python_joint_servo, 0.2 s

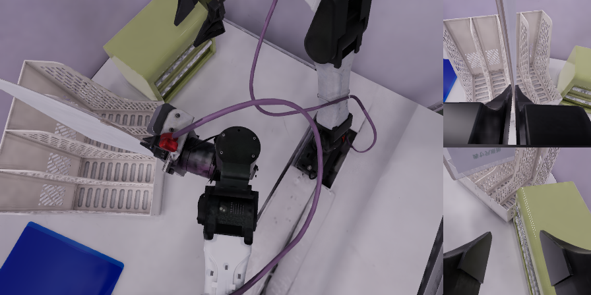R joints -18 119 117 -83 -74 -91, 439 -280 263, 31 91 -27, 95 -29 11, 68. L joints -65 100 79 12 -77 -9, 335 -6 312, 97 22 -3, 22 -97 2, 4. Camera 150 21 736, 14 -21 -97, -85 -53 -1
right.servo_j([-0.307, 2.076, 2.048, -1.447, -1.296, -1.585])
right.gripper.move(0.068)
left.servo_j([-1.126, 1.739, 1.387, 0.202, -1.350, -0.162])
left.gripper.move(0.004)

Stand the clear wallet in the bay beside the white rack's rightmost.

left.servo_j([-1.053, 1.850, 1.511, 0.277, -1.355, -0.101])
left.gripper.move(0.000)
